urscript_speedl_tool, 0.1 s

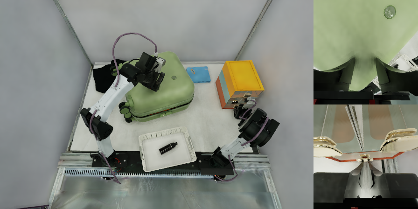R 500 930 483, 2 40 92, 100 4 -4, 10. L -38 685 510, 35 79 50, 82 -1 -57, 58. Camera 956, -3 87 49, 100 3 0

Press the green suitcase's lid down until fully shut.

speedl(in_tool([0.000, 0.000, 0.000, 0.01, -0.03, 0.02]), a=5) # right
rq_move(226) # right
speedl(in_tool([0.009, -0.003, 0.007, -0.03, 0.04, 0.04]), a=5) # left
rq_move(81) # left
